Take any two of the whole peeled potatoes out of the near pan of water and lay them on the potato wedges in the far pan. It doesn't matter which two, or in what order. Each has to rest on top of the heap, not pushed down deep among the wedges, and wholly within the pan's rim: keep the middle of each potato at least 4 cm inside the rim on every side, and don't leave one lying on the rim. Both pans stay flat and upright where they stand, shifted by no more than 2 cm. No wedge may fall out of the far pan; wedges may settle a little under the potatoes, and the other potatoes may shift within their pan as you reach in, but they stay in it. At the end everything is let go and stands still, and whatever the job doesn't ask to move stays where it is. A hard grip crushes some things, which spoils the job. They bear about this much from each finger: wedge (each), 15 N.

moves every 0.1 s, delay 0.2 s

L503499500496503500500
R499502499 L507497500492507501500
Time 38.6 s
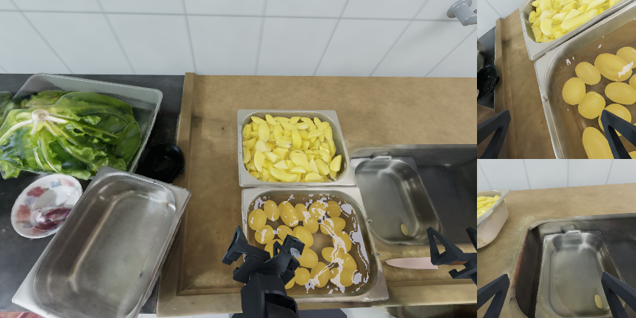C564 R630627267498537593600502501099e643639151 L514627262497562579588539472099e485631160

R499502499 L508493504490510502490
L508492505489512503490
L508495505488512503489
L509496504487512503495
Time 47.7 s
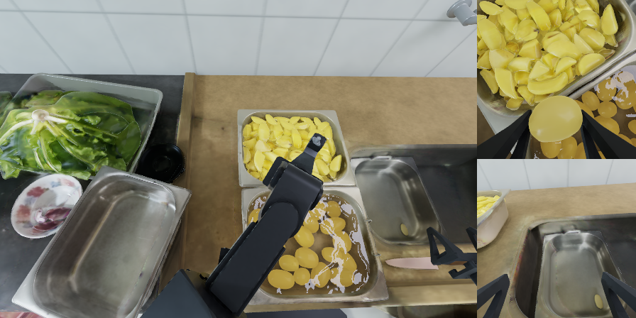C564 R630627267498537593600502501099e643639151 L534619298522588543587502451051e473580217

L501501538503488497500
L499500538504488497500
L500504538504486497500
L500510537504485497500
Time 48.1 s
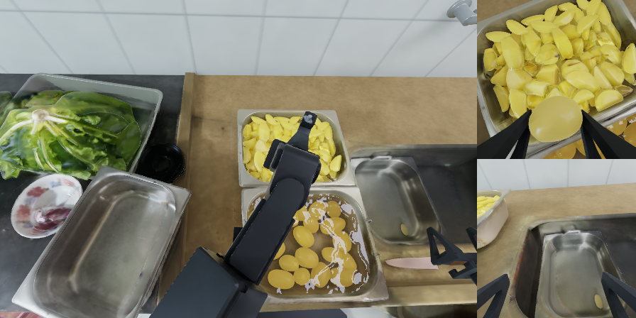C564 R630627267498537593600502501099e643639151 L534619312518584552594501465051e481580223

L501510525502490498500
L501519516499496499500
L498525514
L496530514498497501500
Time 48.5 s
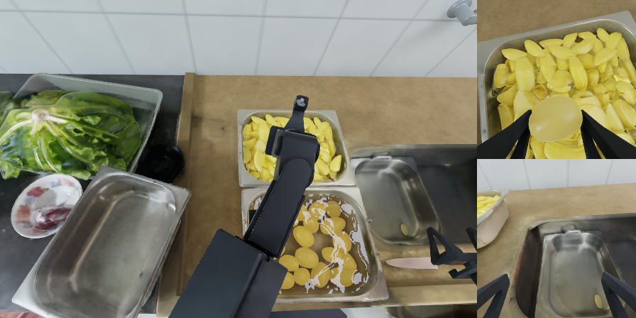C564 R630627267498537593600502501099e643639151 L535621323515580558597499476051e489580228

L501525509e518507504
L503520504
L503519501
L501520499
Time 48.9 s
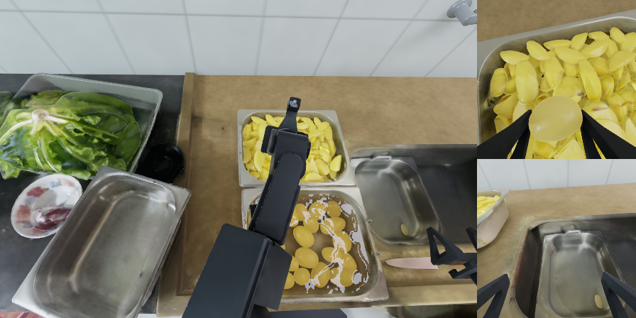C564 R630627267498537593600502501099e643639151 L533627327513580558598500478051e493581229

L502519498
L504518497
L505517496
L505518496
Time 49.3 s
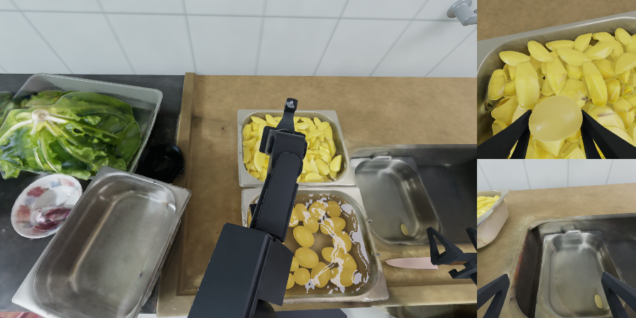C564 R630627267498537593600502501099e643639151 L532630328513580559598499479051e495582229

L505520496
L505518496
L505514496498501501519
L504512496498501501519
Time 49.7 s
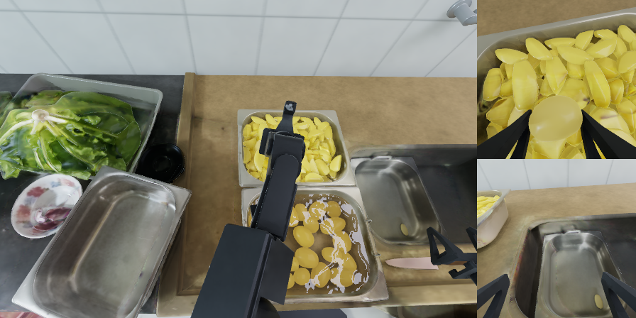C564 R630627267498537593600502501099e643639151 L533633328513580559598499479051e496582229

L504510496499500501513
L504510496
L505510496
L505509496
